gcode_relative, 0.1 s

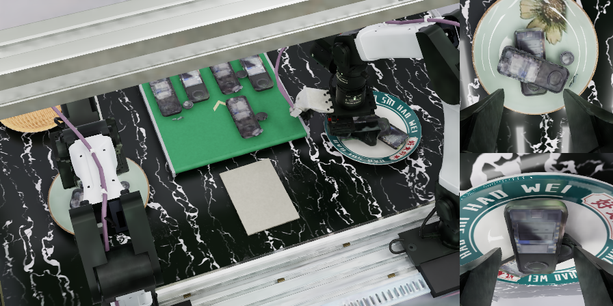R 289 -256 32, -2 -6 -100, 97 -25 -1, 74. L 291 307 118, 56 1 -83, 0 -100 0, 64. Camera -522 323 1198, 57 -20 -80, -33 -94 0

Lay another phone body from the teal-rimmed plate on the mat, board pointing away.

T1 G91 G1 X0.3 Y0.3 Z-1.1 A0.0 B0.0 C0.0 S70.4
T2 G91 G1 X0.0 Y0.0 Z0.0 A0.0 B0.0 C0.0 S64.4
